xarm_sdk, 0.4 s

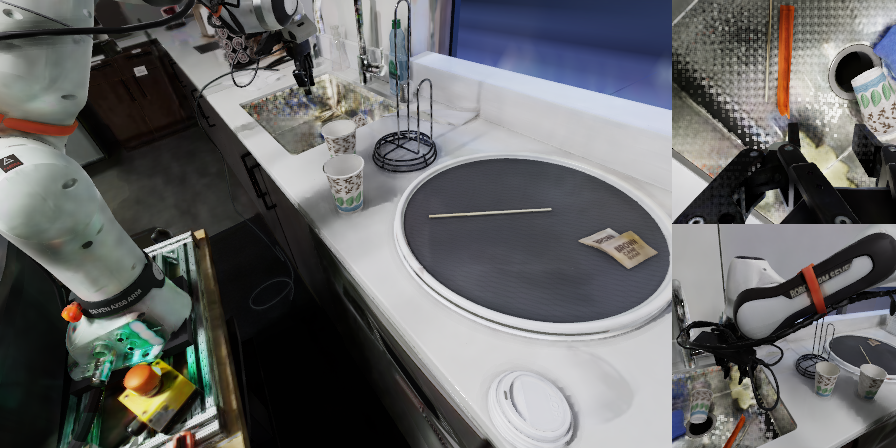R 551 526 303, 12 15 -98, 56 81 19, 42. Camera 264 -495 676, 19 71 -67, 90 -40 -16
arm.set_servo_cartesian([551.1, 526.3, 303.1, 169.2, 0.8, 145.3])
arm.set_gripper_position(418)

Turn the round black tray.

arm.set_servo_cartesian([526.1, 442.3, 338.6, 170.0, -0.2, 144.8])
arm.set_gripper_position(17)
